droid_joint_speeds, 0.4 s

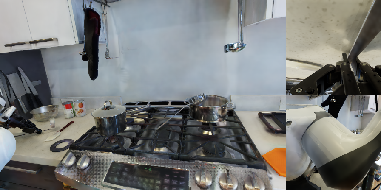R joints 75 24 -5 -112 -53 120 130, 500 -340 20, -29 -64 -71, 90 -43 2, 12. Camera -593 -25 438, 61 -74 -26, -79 -61 -10

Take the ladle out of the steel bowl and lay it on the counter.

[0.03, 0.00, -0.03, 0.00, 0.01, 0.01, 0.00, 1.00]
